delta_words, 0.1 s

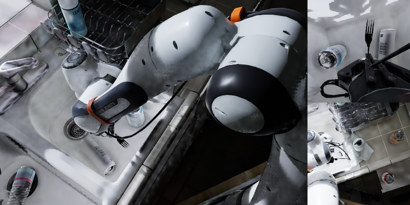R -154 837 375, 11 99 -11, -73 1 -68, 5. Camera 754, 0 87 50, 100 0 0

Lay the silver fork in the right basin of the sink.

R left 13 down 62 away 6 tipleft 1 close 5
